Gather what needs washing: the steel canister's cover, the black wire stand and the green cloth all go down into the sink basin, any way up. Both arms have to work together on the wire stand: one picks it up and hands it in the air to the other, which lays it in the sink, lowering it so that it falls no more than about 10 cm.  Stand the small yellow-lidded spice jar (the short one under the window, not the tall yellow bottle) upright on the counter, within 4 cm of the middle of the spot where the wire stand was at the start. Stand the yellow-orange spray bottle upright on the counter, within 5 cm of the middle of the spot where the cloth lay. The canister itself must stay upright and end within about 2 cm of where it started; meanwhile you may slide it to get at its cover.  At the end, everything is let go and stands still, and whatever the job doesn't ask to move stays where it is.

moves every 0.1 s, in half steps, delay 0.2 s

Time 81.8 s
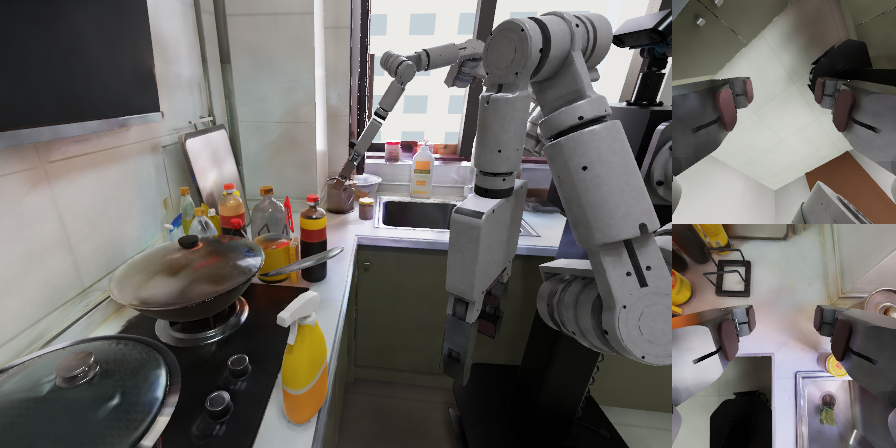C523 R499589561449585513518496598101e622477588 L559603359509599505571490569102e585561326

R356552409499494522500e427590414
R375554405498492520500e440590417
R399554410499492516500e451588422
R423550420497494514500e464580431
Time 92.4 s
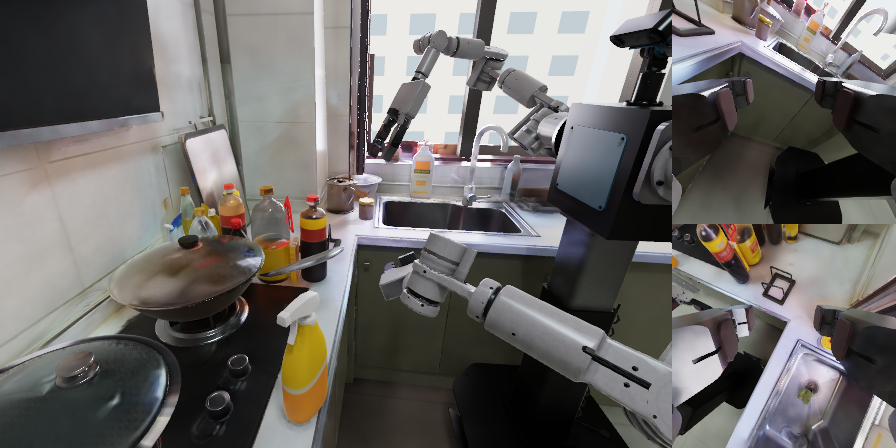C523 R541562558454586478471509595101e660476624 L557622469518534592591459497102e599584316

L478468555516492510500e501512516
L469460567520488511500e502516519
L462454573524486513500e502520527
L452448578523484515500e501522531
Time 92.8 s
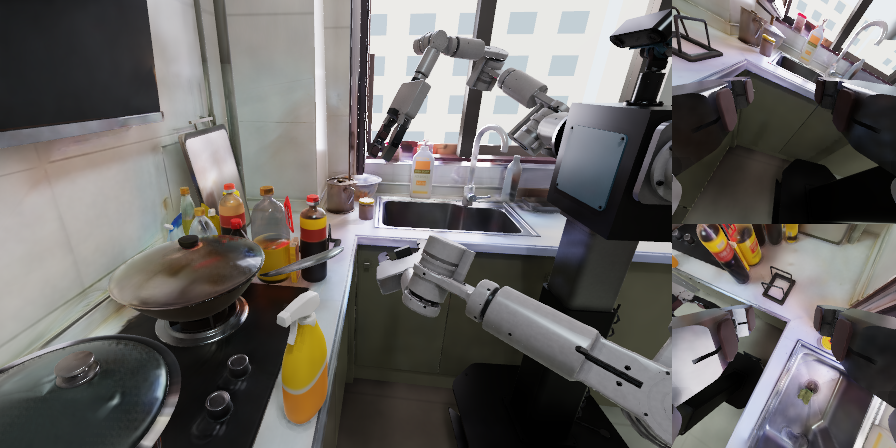C523 R541562558454586478471509595101e660476624 L552616478511526596594465499102e599586318

L445448576523480515500e503524535
L437450572523474515500e504526536
L431462565520470512500e508528537
L428472556516470512500e508528541
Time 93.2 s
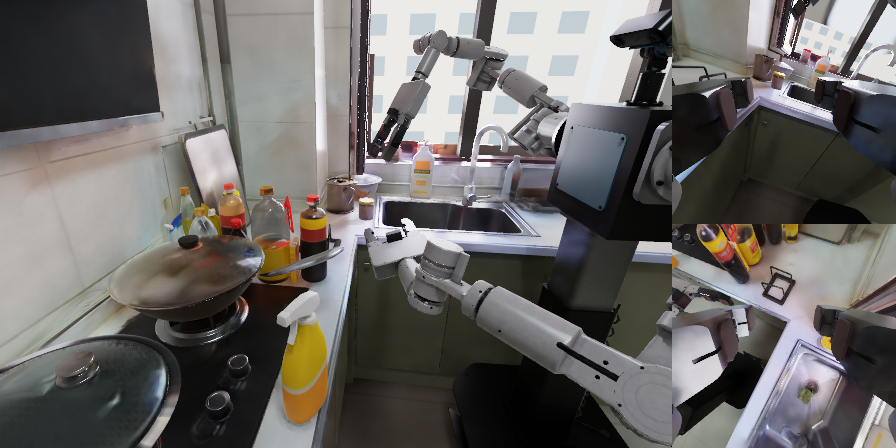C523 R541562558454586478471509595101e660476624 L540605494494509599597477507102e600591325

L427482545512468511500e509528543
L425498535506464510500e511526541
L429514525500464508500e511526541
L437530517497466505500e513524542
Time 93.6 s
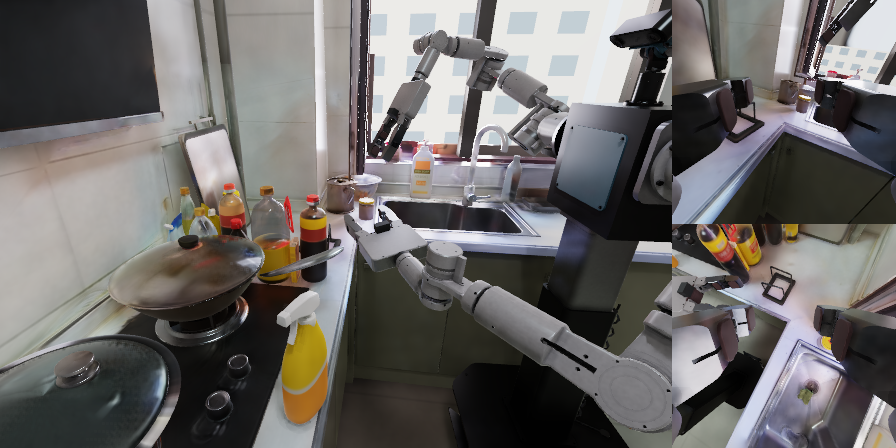C523 R541562558454586478471509595101e660476624 L523600505470496595594485529102e602597333

L445542508493468503500e513522542
L456552503487470501500e512520539
L460562495486472497500e512518537
L475566493486476497500e513516534
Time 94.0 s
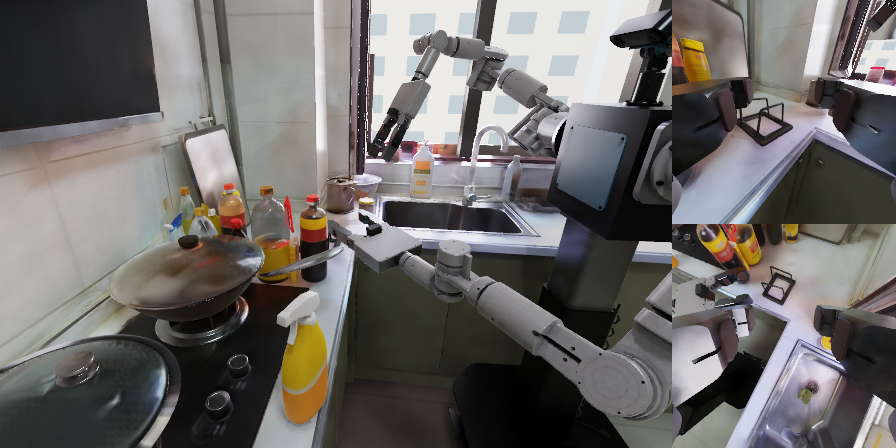C523 R541562558454586478471509595101e660476624 L509606508447498585584491553102e604601341

L487564493484480497500e512514529
L493558492484484497500e511512527
L497548493486488497500e508508520
L501536494490492498500e505506515
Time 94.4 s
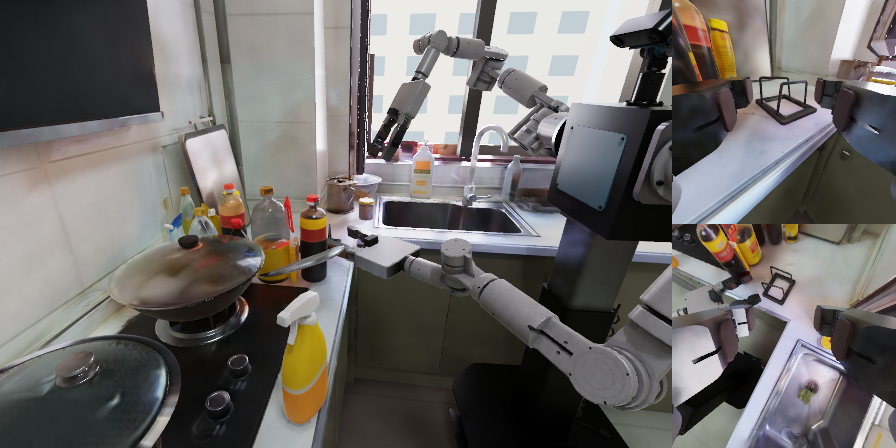C523 R541562558454586478471509595101e660476624 L503620505432508573573497568102e606605348

L501520496494496499500e504504509
L500508500e501502504
hold
hold
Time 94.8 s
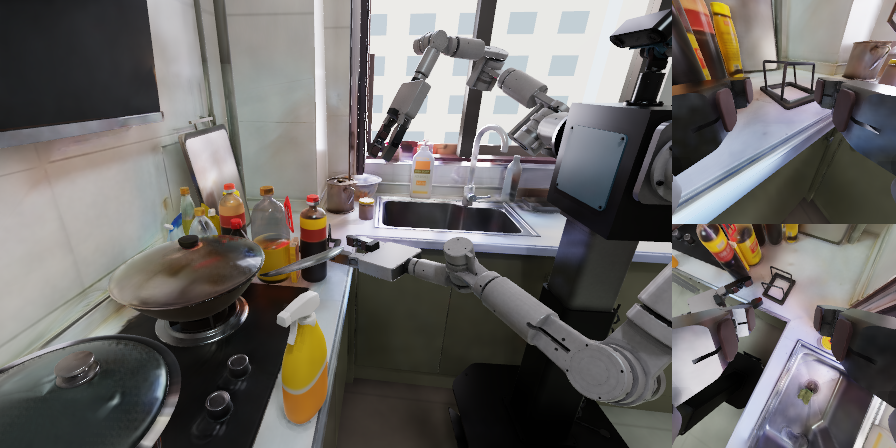C523 R541562558454586478471509595101e660476624 L503627504429514569570501572102e608606351

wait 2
L490502506500498498460
L481504514500498498460
L480502518502500500505e512510531
L478500518e516512532
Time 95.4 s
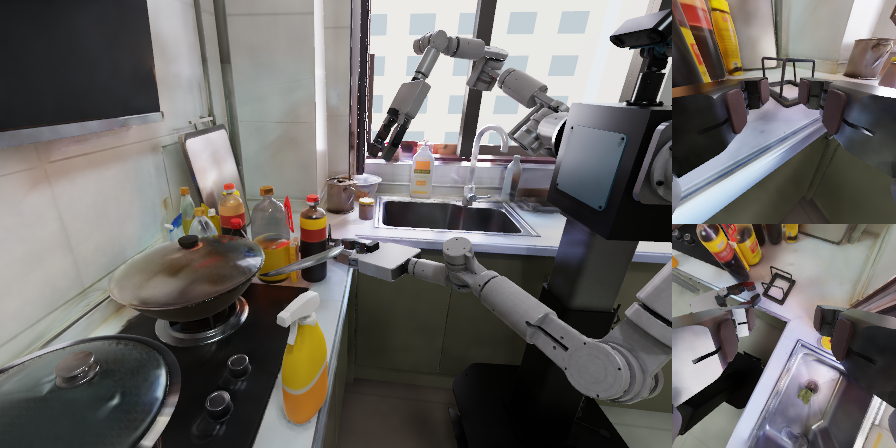C523 R541562558454586478471509595101e660476624 L502628505429515569569500572060e608606352

L481504514
L482502517500500500490
L482502519500500500490
L479500520500500500506
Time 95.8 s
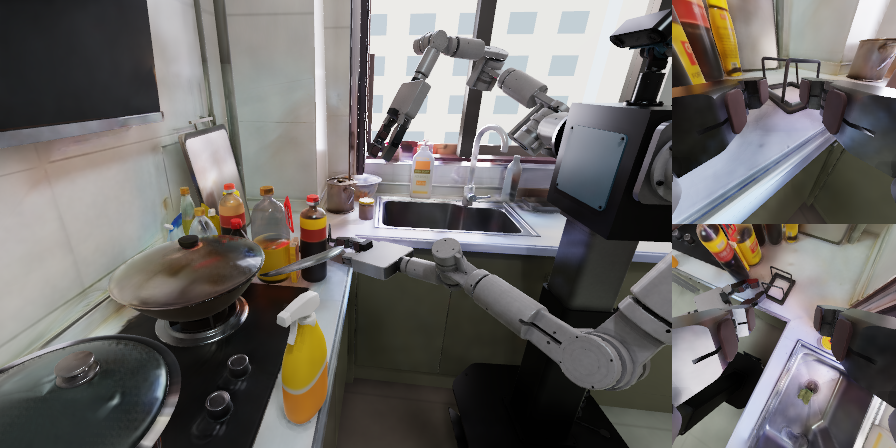C523 R541562558454586478471509595101e660476624 L498629509429514569569500572051e609607358

L479502520e505498534
L484502517e508502530
L484504515502498498491
L482504519500500498484
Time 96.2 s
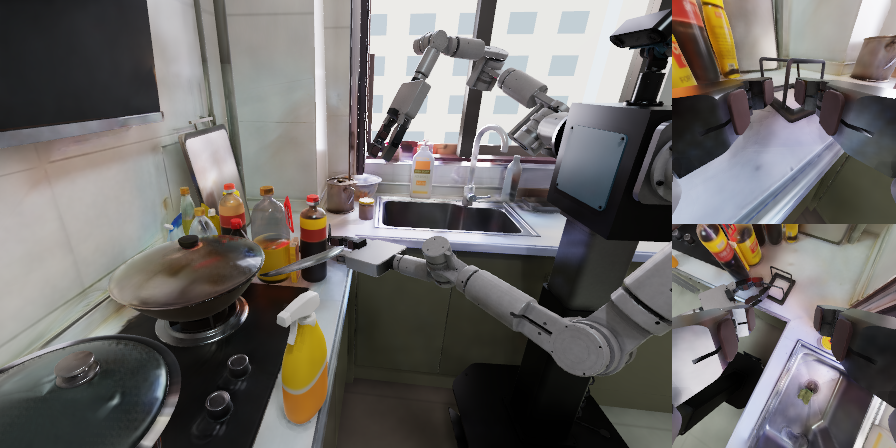C523 R541562558454586478471509595101e660476624 L493628513429514569569501572046e608605364

L479500520
L480500518500500500507
L489500512500500500480
L497500503500500500478
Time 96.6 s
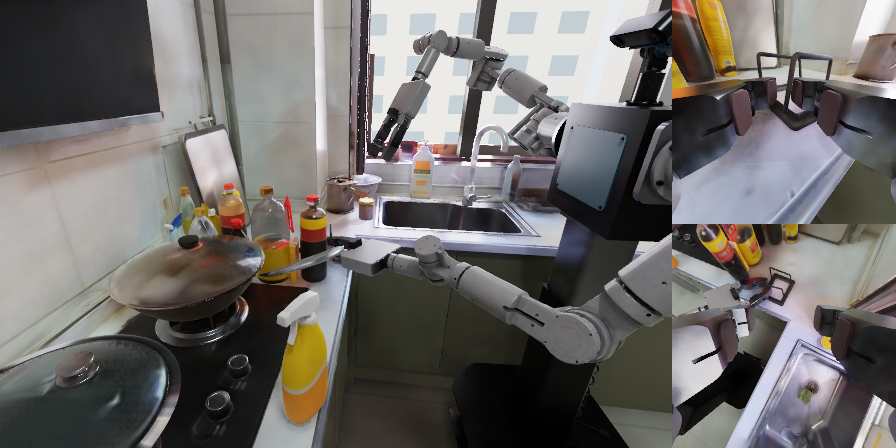C523 R541562558454586478471509595101e660476624 L490630516429515569569500572033e608604369

hold
hold
hold
hold
